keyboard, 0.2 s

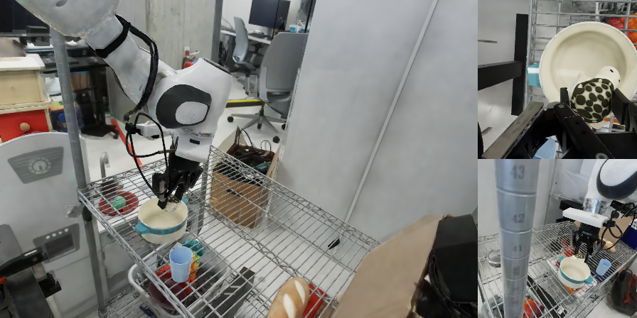R -112 460 571, -25 97 -3, 59 18 79, 46. Camera 563, 6 49 87, 99 -12 0

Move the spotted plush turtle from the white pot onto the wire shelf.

> d28 r1 s8 x39
